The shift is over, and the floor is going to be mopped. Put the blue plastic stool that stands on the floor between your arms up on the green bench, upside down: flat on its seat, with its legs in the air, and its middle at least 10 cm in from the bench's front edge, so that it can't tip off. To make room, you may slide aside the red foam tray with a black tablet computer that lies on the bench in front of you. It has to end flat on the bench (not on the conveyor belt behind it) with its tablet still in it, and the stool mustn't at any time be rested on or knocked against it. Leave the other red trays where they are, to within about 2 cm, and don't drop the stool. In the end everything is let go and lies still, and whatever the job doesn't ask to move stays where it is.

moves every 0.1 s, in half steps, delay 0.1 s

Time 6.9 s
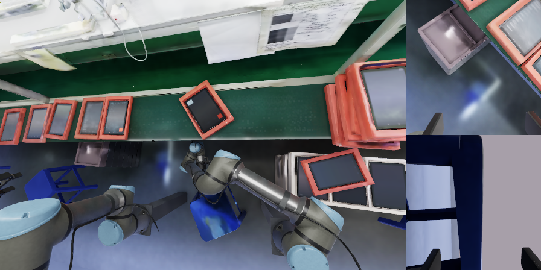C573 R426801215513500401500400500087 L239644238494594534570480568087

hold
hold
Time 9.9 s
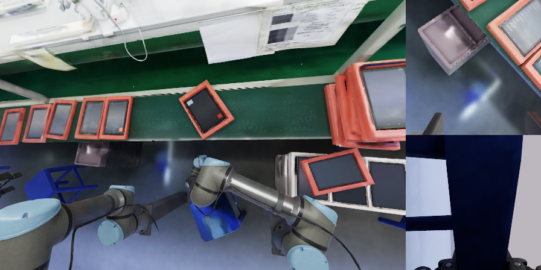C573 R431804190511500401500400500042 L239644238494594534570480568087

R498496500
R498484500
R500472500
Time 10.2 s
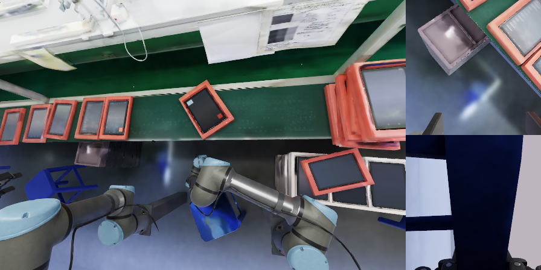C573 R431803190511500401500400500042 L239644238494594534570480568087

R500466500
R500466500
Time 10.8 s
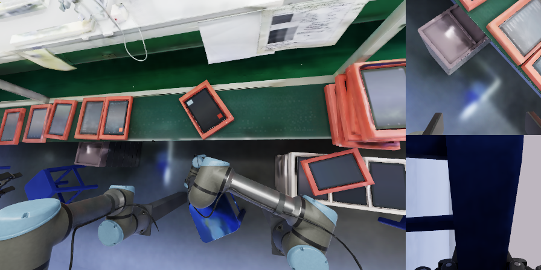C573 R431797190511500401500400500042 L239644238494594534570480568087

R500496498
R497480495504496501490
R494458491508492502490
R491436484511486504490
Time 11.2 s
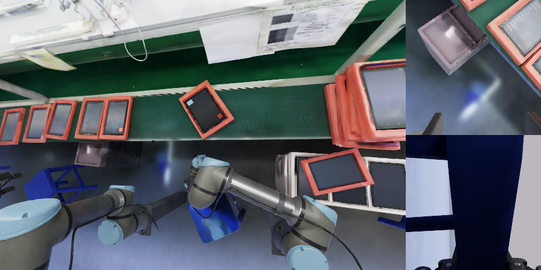C573 R431795190512501401501400499042 L239644238494594534570480568087

R492418478515482505490
R495402473519480506490
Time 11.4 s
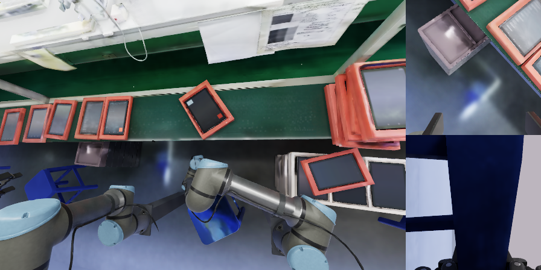C573 R430789188517505402502400495042 L239644238494594534570480568087

R501386467523478507490
R508378461525478509490
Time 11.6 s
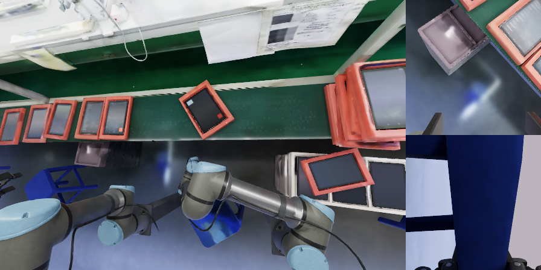C573 R430780186523512403505401489042 L239644238494594534570480568087

R517372457531476510490
R530370453534478513490
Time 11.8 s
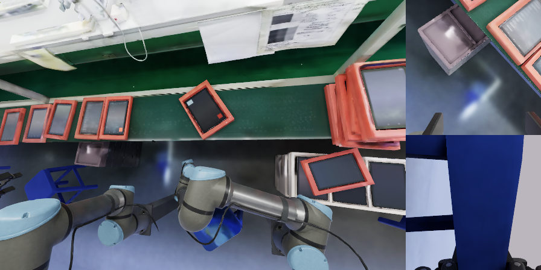C573 R431769182530520407509402481042 L239644238494594534570480568087

R541370451536480514490
R551376451538484516490
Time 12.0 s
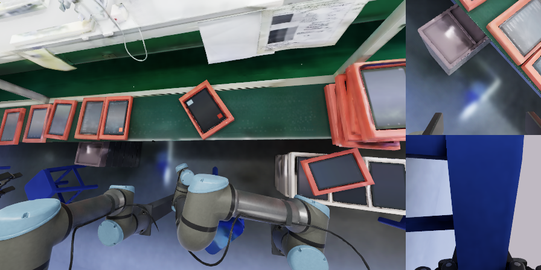C573 R433760179534529411513404474042 L239644238494594534570480568087

R561384453537486518490
R570392455539490520490
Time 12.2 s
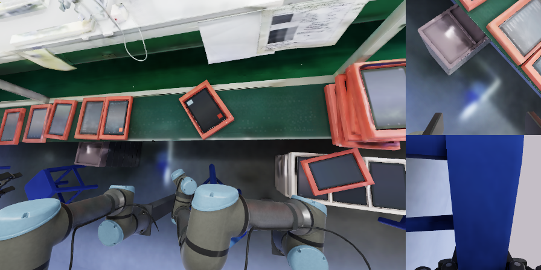C573 R439746173538544418521410461042 L239644238494594534570480568087

R576404460536494522490
R579416465536498524490
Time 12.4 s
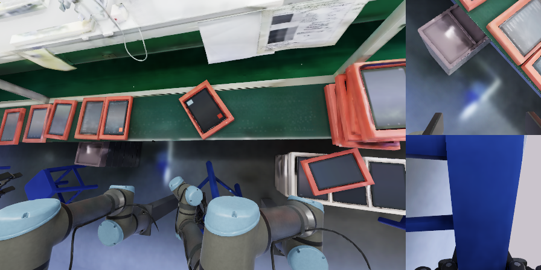C573 R445736169537556426528417451042 L239644238494594534570480568087

R577430471534500525490
R576442477529504526490
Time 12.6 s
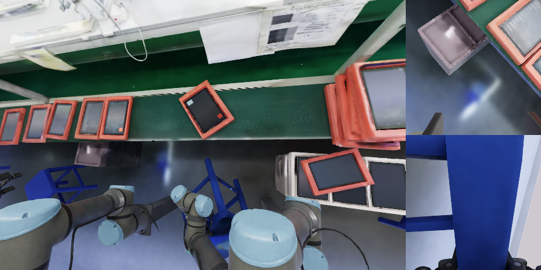C573 R453729166533567433534425443042 L239644238494594534570480568087

R573452482525506526490
R568464487521508525490
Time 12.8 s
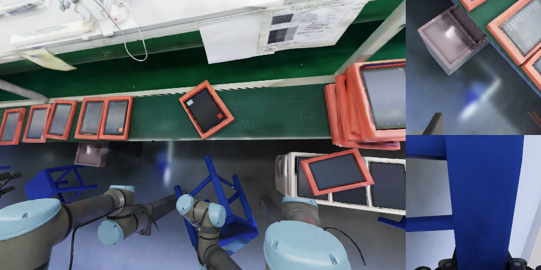C573 R460724164526575439539434436042 L239644238494594534570480568087

R559472492518508522490
R550480496514508519490
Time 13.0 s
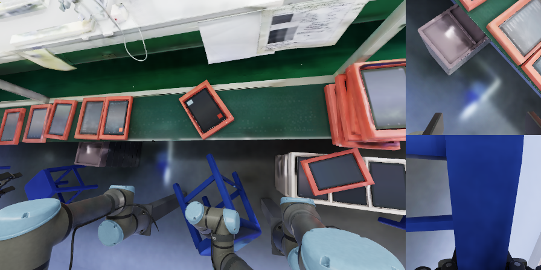C573 R466720163519581444542442430042 L239644238494594534570480568087

R539486498511508517490
R529492498507506514490
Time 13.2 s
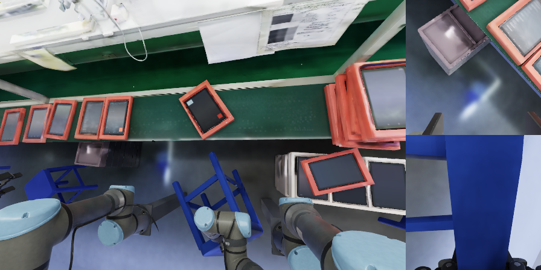C573 R471719163512584447543448427042 L239644238494594534570480568087

R516496499504504509490
R506498499
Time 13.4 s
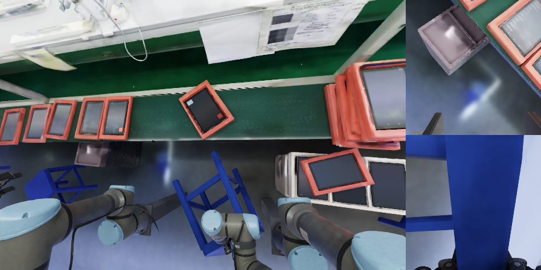C573 R473718163509585449544450425042 L239644238494594534570480568087

hold
hold
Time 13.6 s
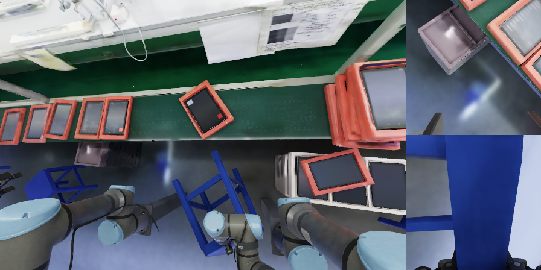C573 R474718163507586449544452424042 L239644238494594534570480568087

hold
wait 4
R494490501
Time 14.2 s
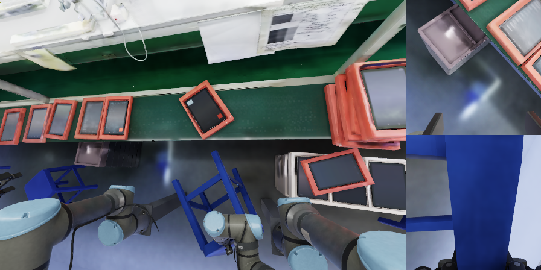C573 R474718163507586449544452424042 L239644238494594534570480568087

R475464503503500505490
R451420508507498514490
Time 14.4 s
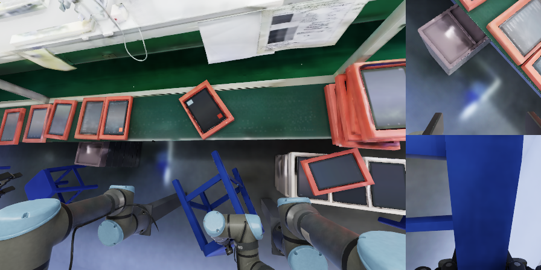C573 R474718163507586449544452424042 L239644238494594534570480568087

R434374513514498521490
R437332518517498526490
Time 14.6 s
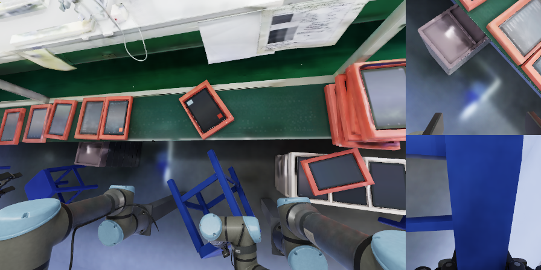C573 R469709164503588452547456423042 L239644238494594534570480568087

R453298521519500528490
R480274527518502532490
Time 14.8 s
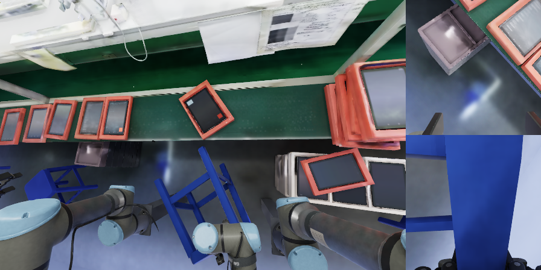C573 R463693165496590457550464421042 L239644238494594534570480568087

R514262530518502532490
R548270534516504532490
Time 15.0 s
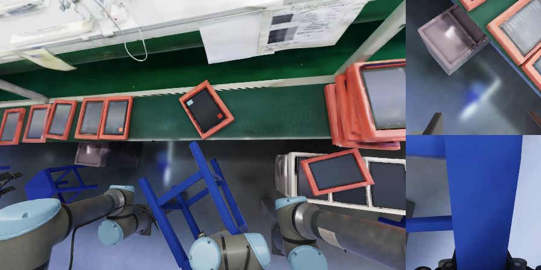C573 R462673168487592462553474419042 L239644238494594534570480568087

R574290538514504530490
R584326540511504527490
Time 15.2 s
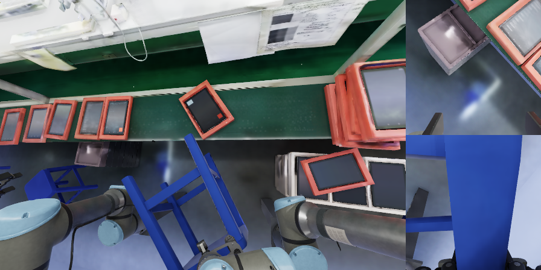C573 R467652171478592467554483418042 L239644238494594534570480568087

R579370535510504520490
R554422523505502513490
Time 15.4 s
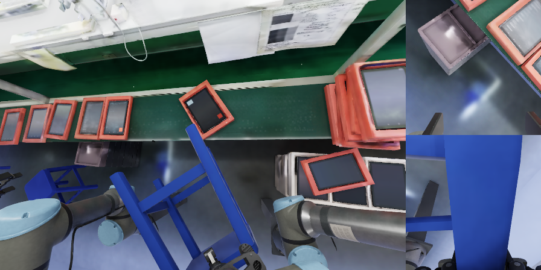C573 R474637174470591470554491417042 L239644238494594534570480568087

R526464512503502507490
R505490505
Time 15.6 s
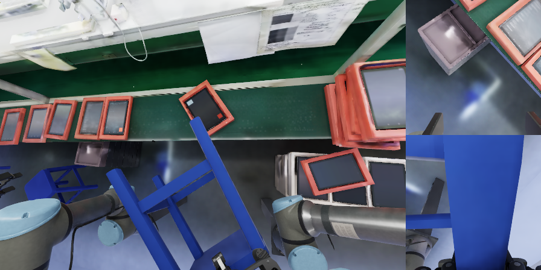C573 R479631176467590472554494416042 L239644238494594534570480568087

R500496502
R500496502
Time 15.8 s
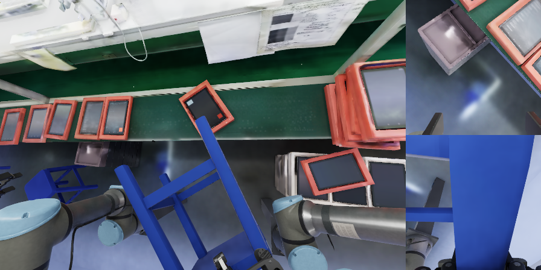C573 R479630176467590472554494416042 L239644238494594534570480568087

R500496502
R500496502
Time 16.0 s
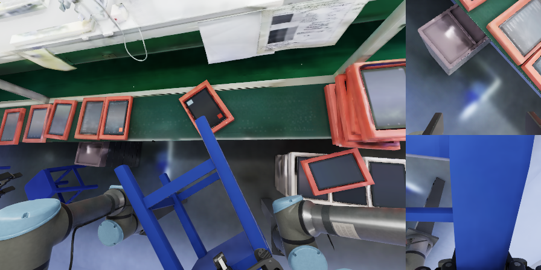C573 R479630177466590472554494416042 L239644238494594534570480568087

hold
hold
hold
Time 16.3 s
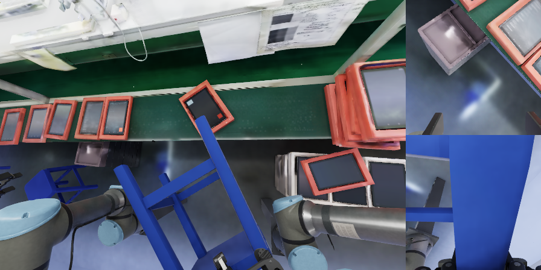C573 R479630177466590473554494416042 L239644238494594534570480568087

R493502503502500500490
R475510513507500504490
R447524530517502508490
R419540547527502510490
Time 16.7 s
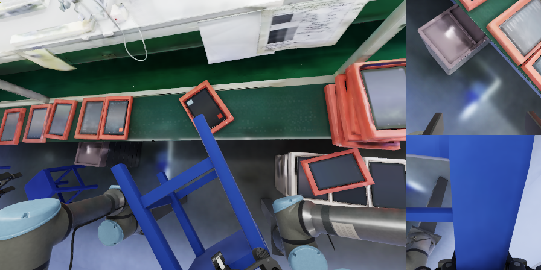C573 R477630178464590475554498416042 L239644238494594534570480568087

R399552563534504511490
R384560576540506512490
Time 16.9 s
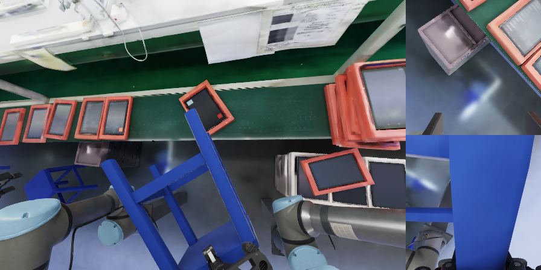C573 R471633181462590481553504415042 L239644238494594534570480568087

R379566590546508516490
R380566598550510514490
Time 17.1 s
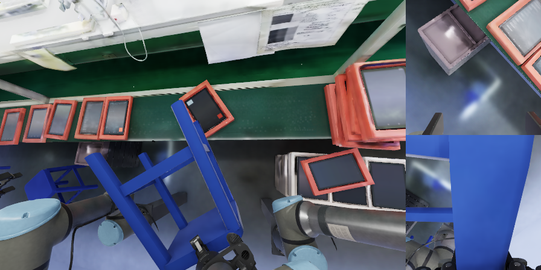C573 R458639190457590496550521416042 L239644238494594534570480568087

R386564605554510515490
R396560609556512514490
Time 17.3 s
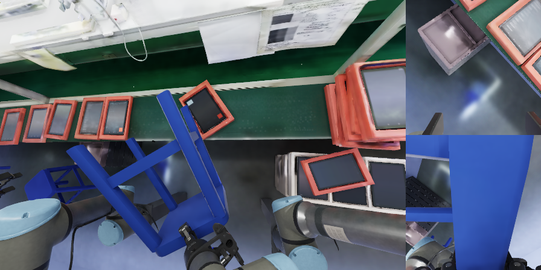C573 R447645199452587512546537419042 L239644238494594534570480568087

R411556612558514514490
R432548611557516512490
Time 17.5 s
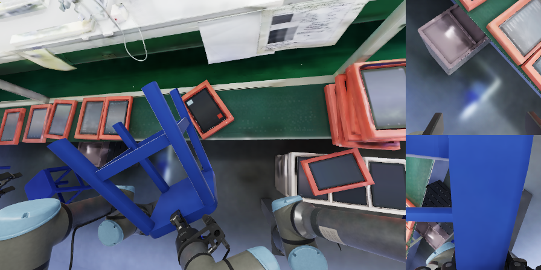C573 R439649207449582525542549424042 L239644238494594534570480568087

R453540607557516510490
R473532601556518507490
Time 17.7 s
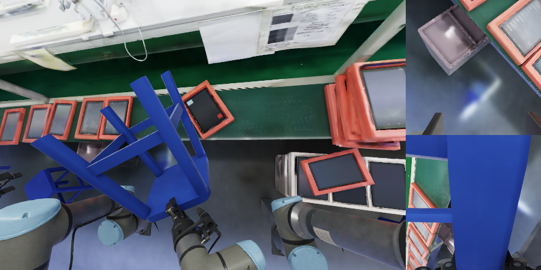C573 R431654220447572546534567434042 L239644238494594534570480568087

R491524592552518507490
R506516581548520506490
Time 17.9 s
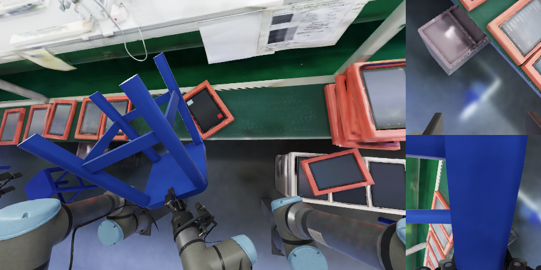C573 R429656229449561561529579446042 L239644238494594534570480568087

R519510567542518505490
R527504557536518503490
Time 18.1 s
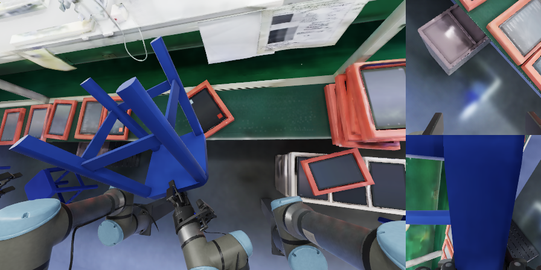C573 R429657236451550572524587456042 L239644238494594534570480568087

R528502543528514502490
R524500532522512501490
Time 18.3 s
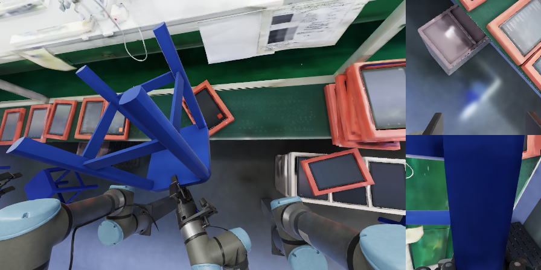C573 R431658240454543578521590463042 L239644238494594534570480568087

R517502518515506499490
R509502508506502499490
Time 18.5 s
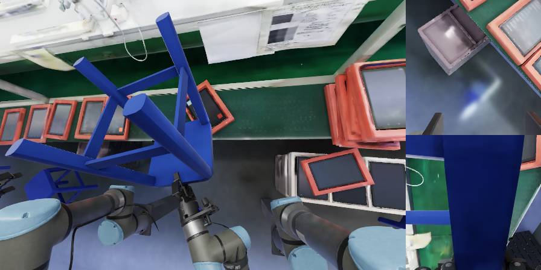C573 R434657244457536583519593470042 L239644238494594534570480568087

R504504501
R502504500
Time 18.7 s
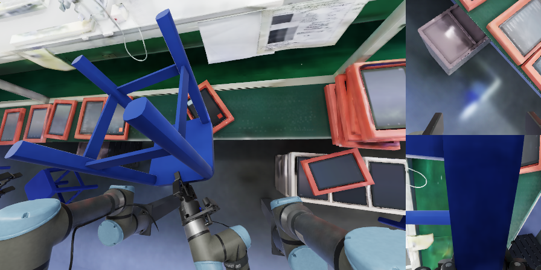C573 R434657244458534584519594471042 L239644238494594534570480568087

R502504500
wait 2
R496500501
R477494501
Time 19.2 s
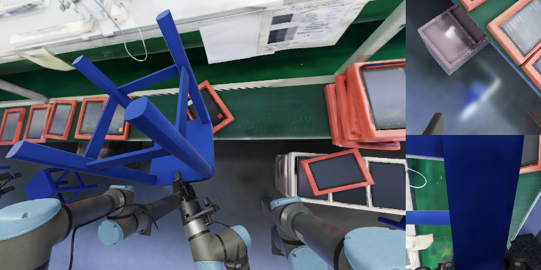C573 R434658244458535584519594471042 L239644238494594534570480568087

R449486502502500502490
R419482506
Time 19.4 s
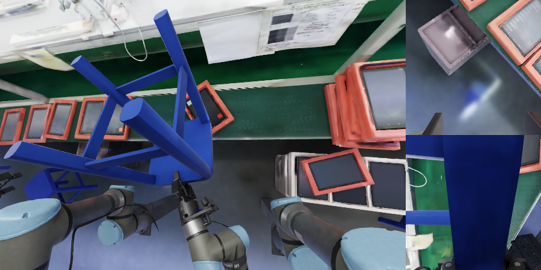C573 R432657244458534584519594471042 L239644238494594534570480568087

R396482511503500505490
R376486517505500507490
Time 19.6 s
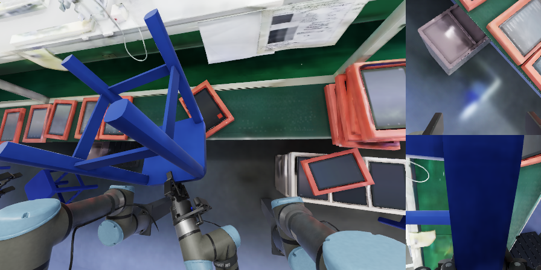C573 R424655245457533584518594472042 L239644238494594534570480568087

R362498525507500507490
R354512533507500507490
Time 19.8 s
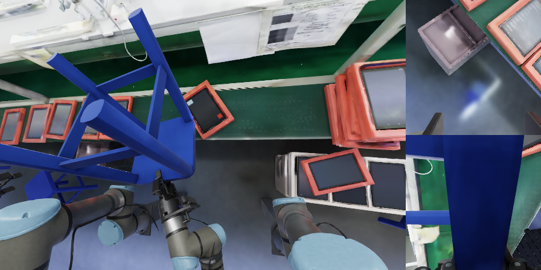C573 R412654246457531585516595474042 L239644238494594534570480568087

R350530545509500508490
R352548555511502508490
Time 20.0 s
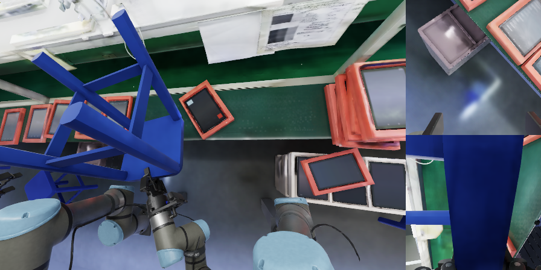C573 R399655250456528585514596476042 L239644238494594534570480568087

R362568567513502509490
R378584575513502509490
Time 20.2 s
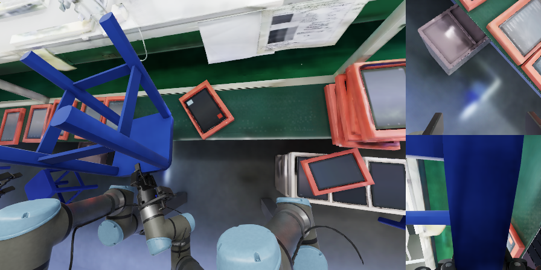C573 R385660255456523587511597479042 L239644238494594534570480568087

R396600581514502509490
R416614583515504507490
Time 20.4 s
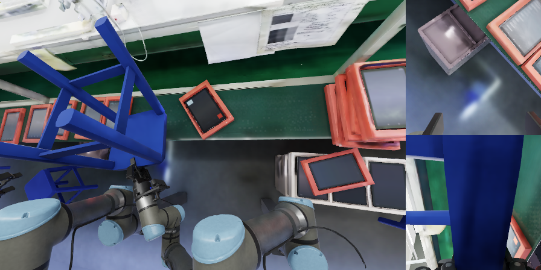C573 R375668262456518588508598483042 L239644238494594534570480568087

R440620584517506508490
R463622580515506505490
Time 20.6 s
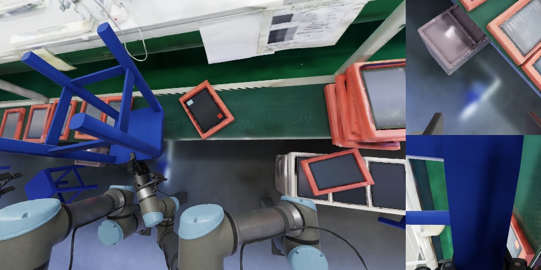C573 R368676267456514589506599487042 L239644238494594534570480568087

R481616574515504505490
R493606564513504505490
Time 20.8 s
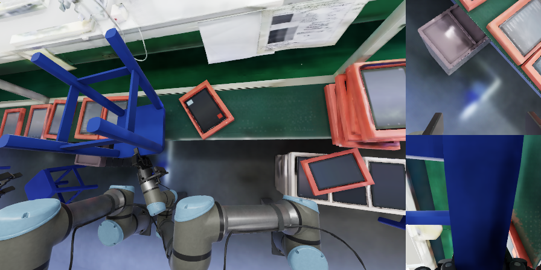C573 R364687275458509590503600492042 L239644238494594534570480568087

R502588551511504504490
R504568538507504504490
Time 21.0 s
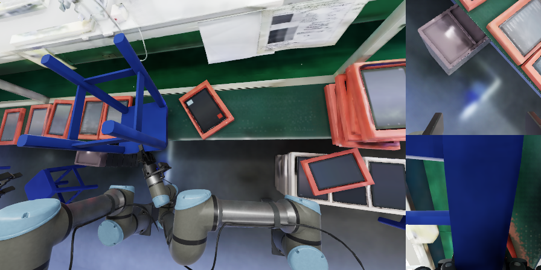C573 R364697281459504591502600496042 L239644238494594534570480568087

R505542524
R502516511
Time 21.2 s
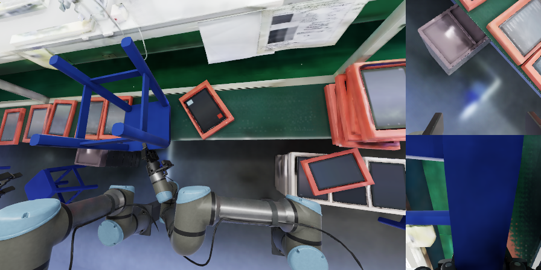C573 R364705286461501592501600499042 L239644238494594534570480568087

hold
hold
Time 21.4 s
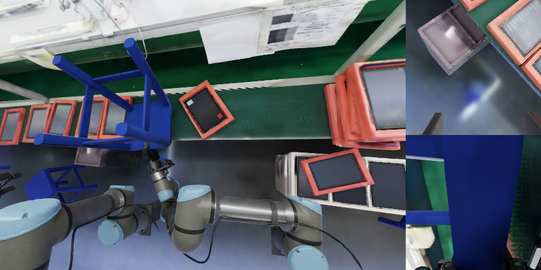C573 R365706286461501592500600500042 L239644238494594534570480568087

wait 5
R498512500
R498524498
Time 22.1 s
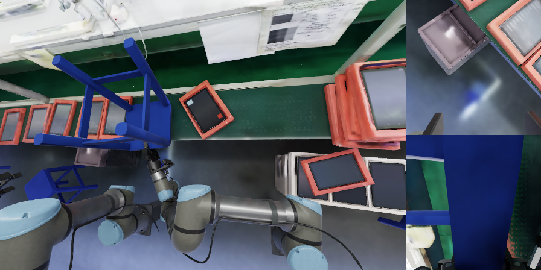C573 R365706286461501592500600500042 L239644238494594534570480568087

R498530498
R498532498
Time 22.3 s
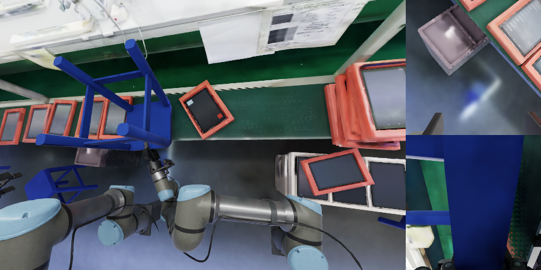C573 R364708286461500592500600500042 L239644238494594534570480568087

R496532497
R497532495502500498490
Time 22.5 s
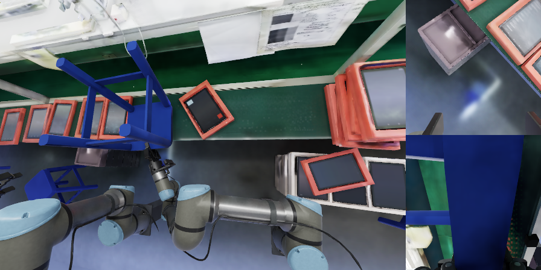C573 R364710286461500592500600500042 L239644238494594534570480568087

R499532496
R500532498
